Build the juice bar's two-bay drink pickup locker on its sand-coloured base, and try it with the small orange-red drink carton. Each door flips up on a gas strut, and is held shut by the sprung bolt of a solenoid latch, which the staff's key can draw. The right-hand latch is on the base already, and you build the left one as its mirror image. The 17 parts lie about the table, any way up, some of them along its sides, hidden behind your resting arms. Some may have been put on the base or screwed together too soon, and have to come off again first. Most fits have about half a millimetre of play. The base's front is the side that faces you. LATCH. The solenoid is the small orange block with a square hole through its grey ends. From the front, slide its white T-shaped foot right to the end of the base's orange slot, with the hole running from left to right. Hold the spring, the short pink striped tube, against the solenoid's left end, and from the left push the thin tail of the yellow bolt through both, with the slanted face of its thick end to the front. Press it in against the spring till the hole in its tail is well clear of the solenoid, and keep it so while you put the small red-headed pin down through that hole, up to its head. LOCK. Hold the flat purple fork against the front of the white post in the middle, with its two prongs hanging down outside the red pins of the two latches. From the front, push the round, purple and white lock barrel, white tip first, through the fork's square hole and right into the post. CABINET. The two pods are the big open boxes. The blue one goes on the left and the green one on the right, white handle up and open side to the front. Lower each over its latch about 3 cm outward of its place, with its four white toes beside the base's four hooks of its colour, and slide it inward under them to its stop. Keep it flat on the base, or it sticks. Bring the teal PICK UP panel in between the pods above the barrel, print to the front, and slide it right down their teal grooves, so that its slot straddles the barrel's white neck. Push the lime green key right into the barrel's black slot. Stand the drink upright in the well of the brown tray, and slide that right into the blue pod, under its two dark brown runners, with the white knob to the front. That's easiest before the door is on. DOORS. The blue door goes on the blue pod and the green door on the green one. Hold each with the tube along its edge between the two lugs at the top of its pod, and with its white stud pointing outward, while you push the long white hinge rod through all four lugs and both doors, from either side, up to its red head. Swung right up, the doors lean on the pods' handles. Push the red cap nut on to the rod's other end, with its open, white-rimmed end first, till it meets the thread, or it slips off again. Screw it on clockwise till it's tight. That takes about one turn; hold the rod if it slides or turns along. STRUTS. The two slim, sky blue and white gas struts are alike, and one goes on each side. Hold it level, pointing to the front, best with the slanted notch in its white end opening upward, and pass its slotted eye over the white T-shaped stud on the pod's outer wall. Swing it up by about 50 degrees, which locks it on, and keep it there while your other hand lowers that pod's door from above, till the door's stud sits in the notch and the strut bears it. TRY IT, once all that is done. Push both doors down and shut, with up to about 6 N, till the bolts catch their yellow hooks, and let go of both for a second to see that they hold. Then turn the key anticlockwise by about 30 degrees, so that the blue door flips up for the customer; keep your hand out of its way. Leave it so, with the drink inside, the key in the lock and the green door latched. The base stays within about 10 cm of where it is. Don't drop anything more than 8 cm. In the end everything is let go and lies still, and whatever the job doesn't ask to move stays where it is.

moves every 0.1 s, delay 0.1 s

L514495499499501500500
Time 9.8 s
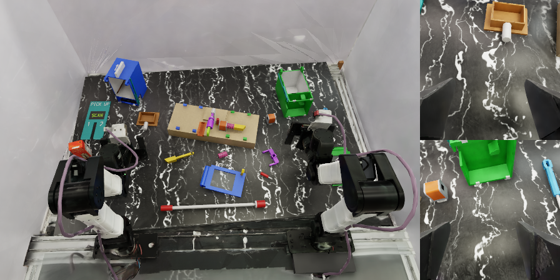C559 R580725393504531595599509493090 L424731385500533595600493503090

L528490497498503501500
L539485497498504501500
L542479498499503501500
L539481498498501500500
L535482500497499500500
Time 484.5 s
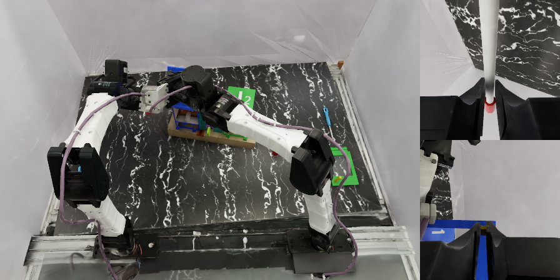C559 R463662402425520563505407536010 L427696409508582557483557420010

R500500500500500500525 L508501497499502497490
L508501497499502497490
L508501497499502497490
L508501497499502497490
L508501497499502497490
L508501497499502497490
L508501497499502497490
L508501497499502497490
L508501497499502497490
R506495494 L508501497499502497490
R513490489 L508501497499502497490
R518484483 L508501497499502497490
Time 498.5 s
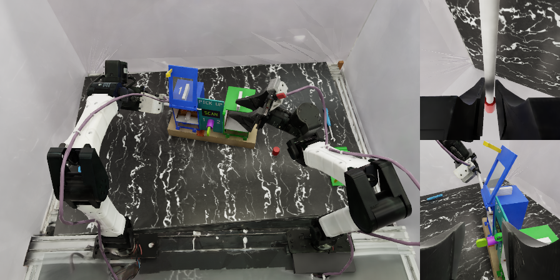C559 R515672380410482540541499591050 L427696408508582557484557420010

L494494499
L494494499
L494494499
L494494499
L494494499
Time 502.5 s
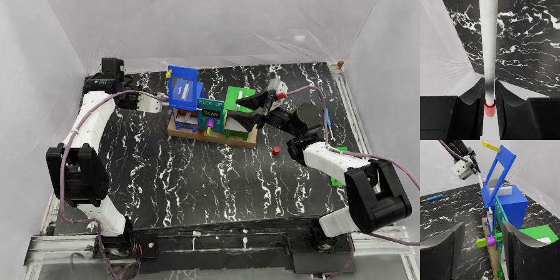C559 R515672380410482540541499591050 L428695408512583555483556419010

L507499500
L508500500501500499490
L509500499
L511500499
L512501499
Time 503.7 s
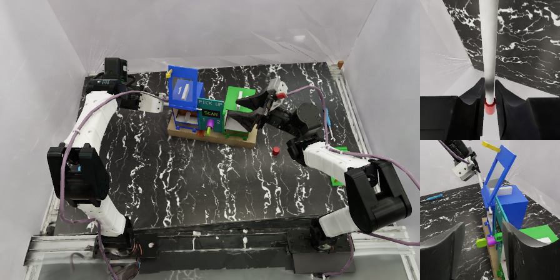C559 R515672380410482540541499591050 L428695408508583555483555418010

L511500499501502496490
L511500499501502496490
L510501498500502496490
L510501498500502496490
L510501498499502496490
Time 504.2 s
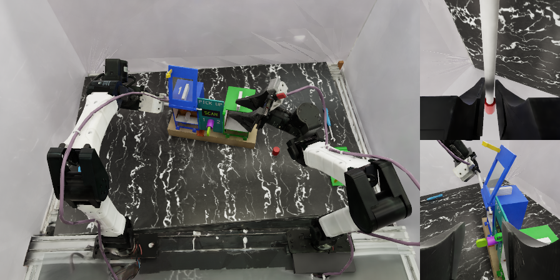C559 R515672380410482540541499591050 L428695408508582556483557419010

L510501498499502496490
L510500498499502497490
L509500498499502497490
L509500498499503497490
L509500499499503497490
L509500499499503497490
L508500499499503497490
L508500499499503497490
L508500499499503497490
L508500499499503497490
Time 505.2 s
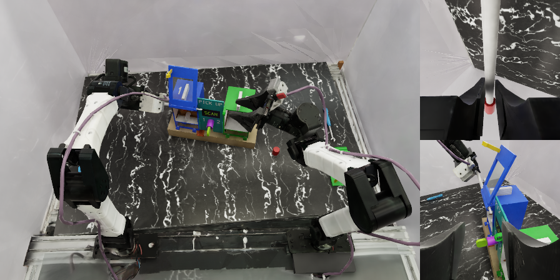C559 R515672380410482540541499591050 L428695408508582556484557419010

L507500499499502497490
hold
hold
hold
R508505497496507501500 L499500500500501500527
R516511494493514502500 L499500500500501500527
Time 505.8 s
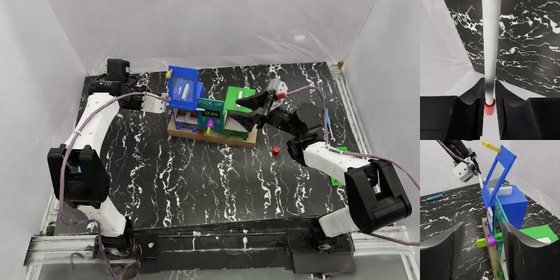C559 R515672380410482540541499591050 L430695408511582556485557419011

R524516492490520503500 L498500500500501501525
R528520493488523504500 L484510496496497506500
R528524496485524504500 L481514498496496508500
R528529498483525504500 L482514498496496508500
R528530499482525504482 L481500491496496507500
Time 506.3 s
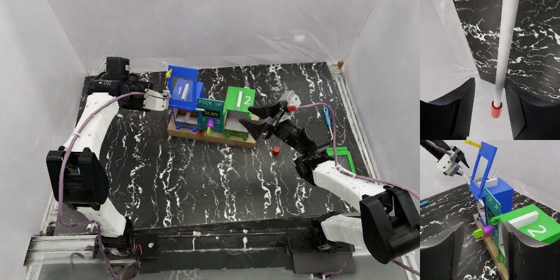C559 R525674375424482563563508578050 L435692408519579558485561422037

R528531499482525504482 L480487484496495507500
R522528501484519503486 L481484483496495506500
R523530501484520503500 L484484470495490502500
R524532499483521503500 L487491456493485497500
R519530498485516502500 L488500459491485497500
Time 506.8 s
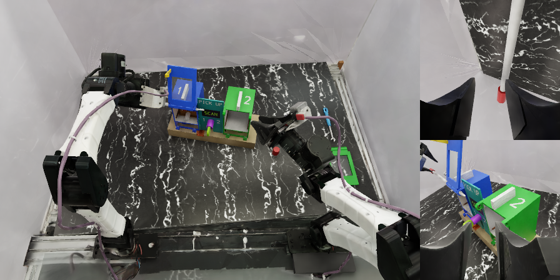C559 R534679373443487581579519558032 L433684405517578560487563423037

R522528497485518502500 L488510454490481494500
R525530497484520503500 L487520451487478492500
R528535494482523503500 L486527446485475489500
R530537492482524503500 L486523445486473488500
R533538493481526503500 L486519451487472487500
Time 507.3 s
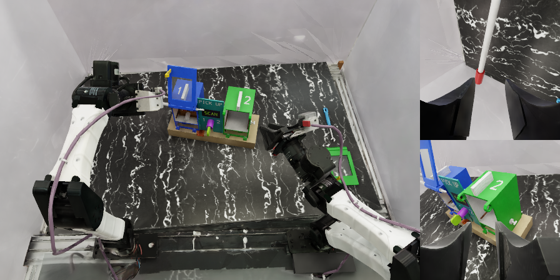C559 R542683370463494593588529537032 L432681391517577561511560421037

R534540493481527503500 L486520455487472486500
R535541492480527503500 L485522462486471486500
R536541491481528502500 L485524465485471485500
R537540490481528502500 L485524469486472485500
R536537489482528502500 L485523471486472485500
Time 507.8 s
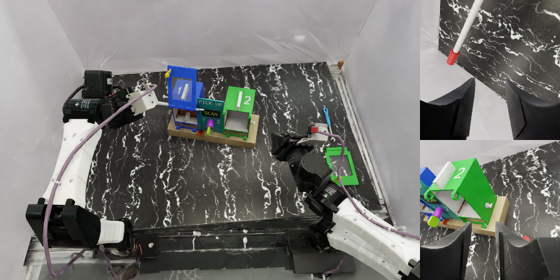C559 R551691367488507599593537508032 L430680382516577562539553425037

R536532489484528503500 L486522474486473484500
R536527488485528503500 L487521477487474484500
R535521489486528503500 L488520480487474483500
R535521488486528503500 L488518481487474483500
R535522487486527502500 L488517483488474483500
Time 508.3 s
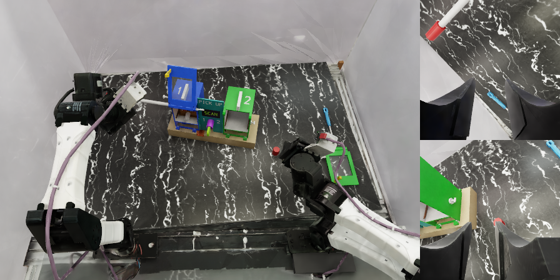C559 R564700364520525595587540470032 L425682377514578561570536439037

R536524485486527502500 L488516485488474483500
R537523484486528502500 L489514488489474483500
R538521484487528502500 L489513490489475483500
R539521483487529501500 L489513493489475483500
R539520481487529501500 L488513495488475482500
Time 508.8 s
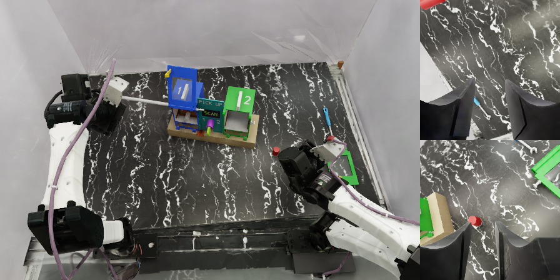C559 R572708360541540582574537444032 L422683375513578561588519457037

R539518481488528501500 L488514495488475482500
R539517481488528500500 L489514495488475482500
R538517480488527501500 L490513494488475482500
R535516480487526501500 L490513494489475482500
R532516480487525502500 L489513495489475482500
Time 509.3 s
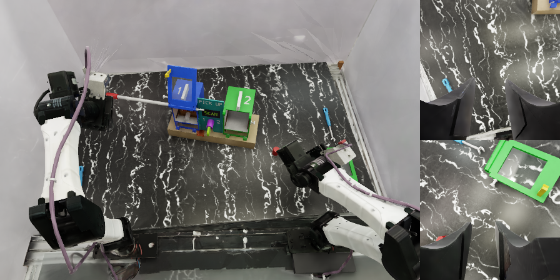C559 R585716356564551558550529419032 L417683375512578561598499482037

R530517480486525503500 L489513495489475482500
R529518480486525503500 L490513497489475481500
R529517480485525504500 L490512498489475481500
R527516480486523503500 L491512499488475481500
R525515480486522503500 L491512500488475481500
